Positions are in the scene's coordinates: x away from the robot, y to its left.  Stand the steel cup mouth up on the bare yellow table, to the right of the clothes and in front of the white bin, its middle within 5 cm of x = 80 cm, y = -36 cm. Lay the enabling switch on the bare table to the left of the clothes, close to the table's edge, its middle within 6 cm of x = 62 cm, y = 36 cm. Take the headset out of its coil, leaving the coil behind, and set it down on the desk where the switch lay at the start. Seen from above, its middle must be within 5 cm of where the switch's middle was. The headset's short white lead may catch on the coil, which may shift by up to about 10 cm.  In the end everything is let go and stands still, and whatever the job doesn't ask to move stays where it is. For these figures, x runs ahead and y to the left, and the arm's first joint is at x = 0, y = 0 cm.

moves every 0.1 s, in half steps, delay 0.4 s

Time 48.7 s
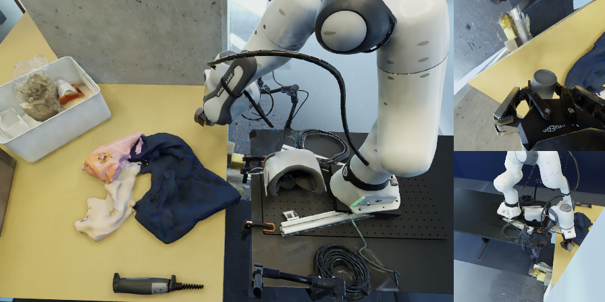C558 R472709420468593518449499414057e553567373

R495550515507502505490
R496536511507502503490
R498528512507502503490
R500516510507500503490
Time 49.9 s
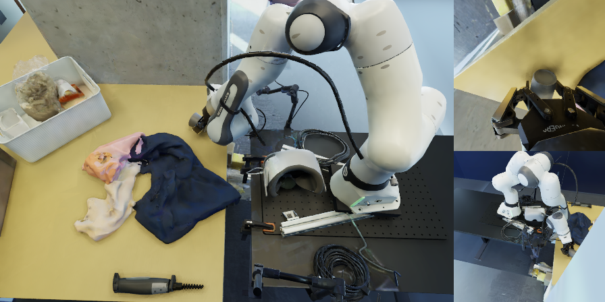C558 R467723424456586525448499415074e547583388

R508500502
R506498499
R504498501
hold
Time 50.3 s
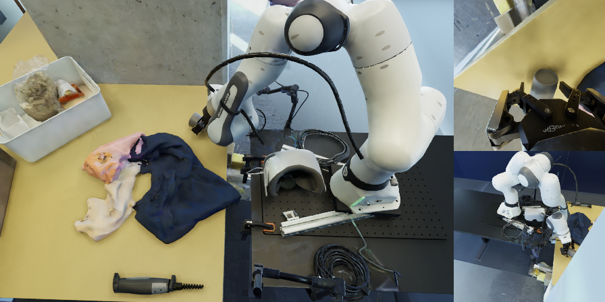C558 R467724425455585527447500415087e547583389

hold
hold
hold
hold
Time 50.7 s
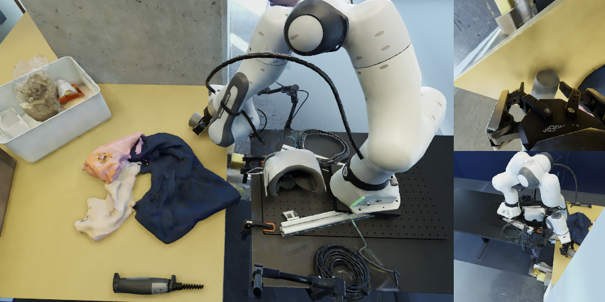C558 R468724425456585528448500415087e547584389

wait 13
R498500498495502493500
R499498496491502486500
R499496496483502472500
R495488495477502463500
R487482493472500454500
R482478490469500451500
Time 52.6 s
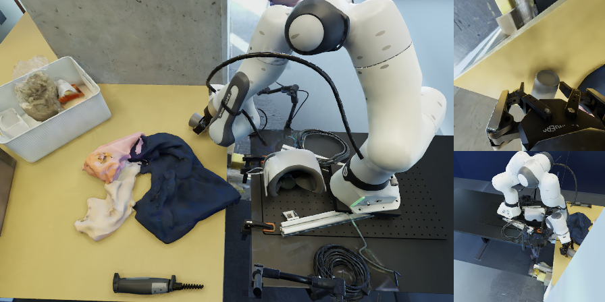C558 R469724425458587526448500415087e546582386

R482484490467502449500
R485494493468502447500
R488506500468500443500
R488518508470500443500
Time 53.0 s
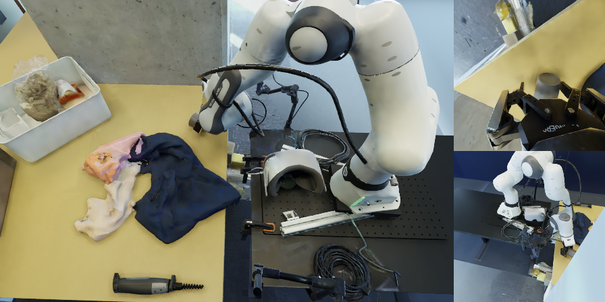C558 R471723424479597513448500414087e544577376

R484530511471500441500
R480540510471500441500
R474546509472498446500
R471548511475498450500
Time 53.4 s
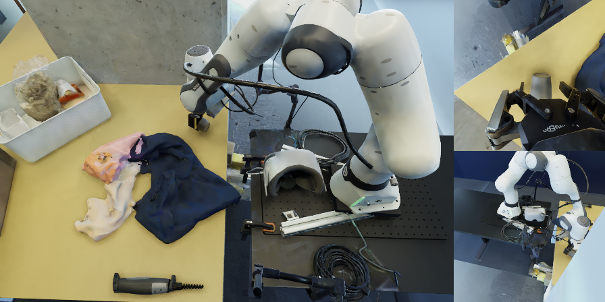C558 R473718421506600494448498415087e540579370

R469548510481498462500
R468548506485498473500
R467542502491496484500
R470536498495496493500
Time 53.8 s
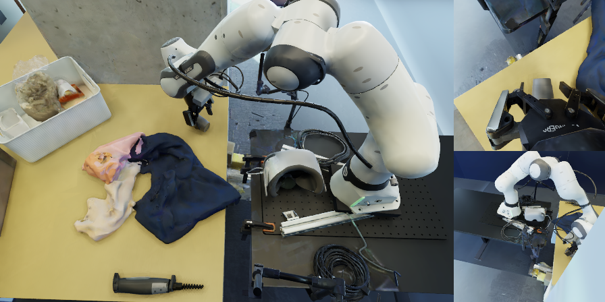C558 R475718421534591478447499415087e534592375

R470528496498498498460
R473522493498498500460
R478520490498498500460
R480520490498498500460
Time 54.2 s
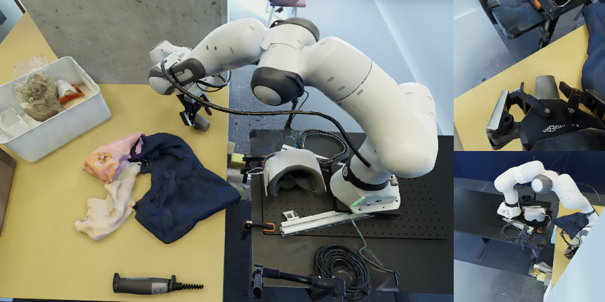C558 R474721423544585473447501415087e530606379

R481520492500498500460
R482514497500498502460
R484512499500500502460
R488512500499500504460
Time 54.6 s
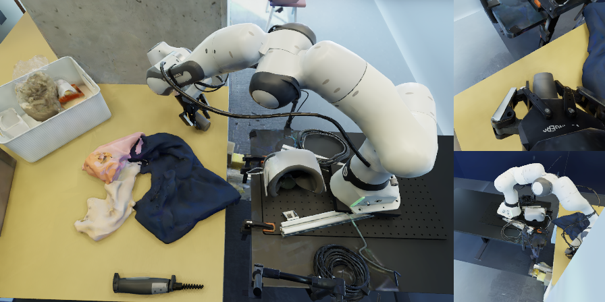C558 R473722422545585472447500415057e530609380

R490512500
R492512498
R492512498
R492512498
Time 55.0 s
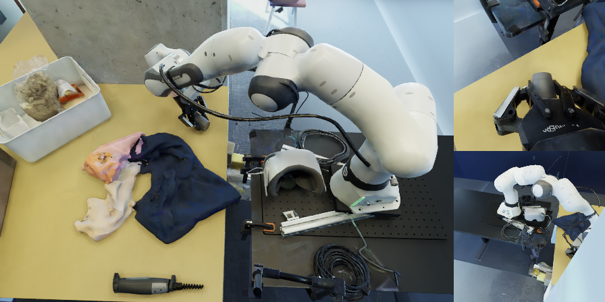C558 R472722422546584472448501415056e530612381

R492498498505500507490
R492484498508500514490
R492460500512500521490
R497436495515500525490
R508424489514500523490
R522416484510498520490
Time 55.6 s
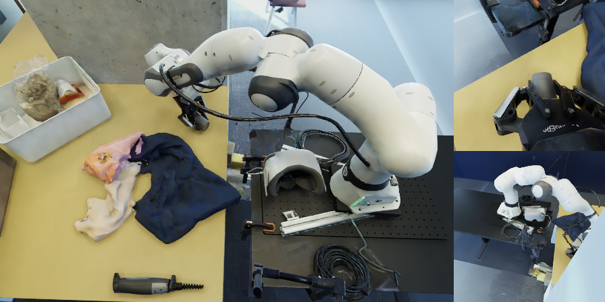C558 R471722423545585473448500415056e530610380

R530426483506498513490
R534444484503498507490
R535460488
R530470492
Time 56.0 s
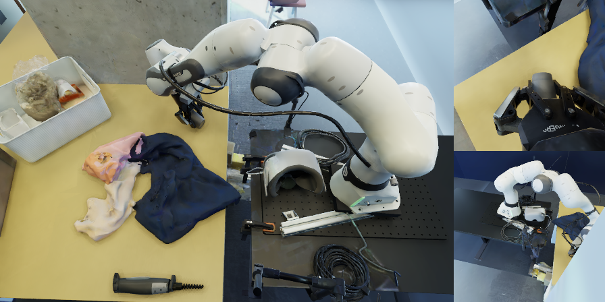C558 R466719424535592479447501415056e531602378

R525474495
R523472496
R522472494
R522478492
